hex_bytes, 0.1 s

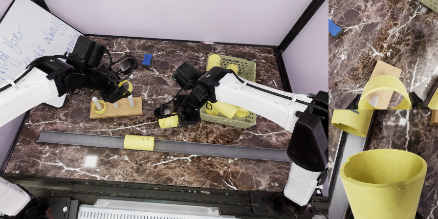R 63 638 286, -33 94 -7, -22 -1 97, 52. L -130 550 364, 47 81 34, 53 5 -84, 52. Camera 724, 2 89 46, 100 -2 0

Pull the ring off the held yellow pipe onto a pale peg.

7F375E7F0804751888DFA79C7908317E3728829E09
